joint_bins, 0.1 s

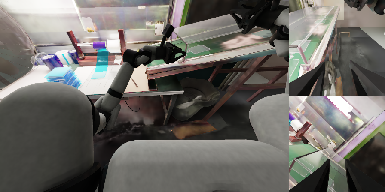R joints -6 46 42 -133 27 19 -41, 552 -300 521, 87 47 14, 24 -67 70, 28. L joints -23 12 -19 -122 28 42 -44, 530 -123 367, 17 -98 -4, -98 -17 0, 44. Torso joints 549. Base. Camera 64 58 547, 69 1 -72, 0 -100 -1

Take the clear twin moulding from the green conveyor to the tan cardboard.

128 128 128 128 128 128 128 79 128 128 128 128 128 128 128 126 128 132 130 128
